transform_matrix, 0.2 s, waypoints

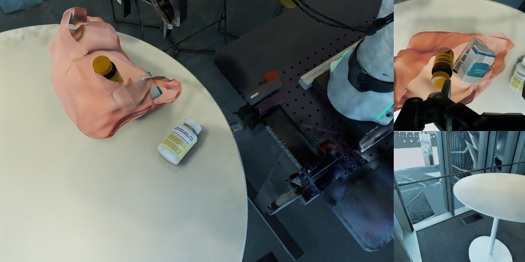R 367 -294 205, 25 10 -96, -43 90 -2, 88. Camera 541 146 806, -21 -32 -93, -83 55 0
matrix: -0.867 -0.430 0.252 0.367 -0.418 0.902 0.102 -0.294 -0.272 -0.017 -0.962 0.205; gripper: 0.088

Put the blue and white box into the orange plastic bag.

matrix: -0.866 -0.432 0.253 0.368 -0.421 0.902 0.100 -0.296 -0.272 -0.020 -0.962 0.205
